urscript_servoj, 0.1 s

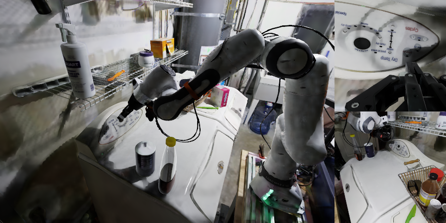R joints 7 15 4 -117 -3 174 2, 727 153 175, 64 15 -75, -22 98 0, 0. Camera 260 658 619, 34 -78 -52, -90 -43 5
servoj([0.1265, 0.2703, 0.0767, -2.0505, -0.0544, 3.0443, 0.0367])
rq_move(255)

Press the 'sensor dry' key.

servoj([0.1577, 0.3083, 0.0441, -2.0342, -0.0795, 3.0795, 0.0725])
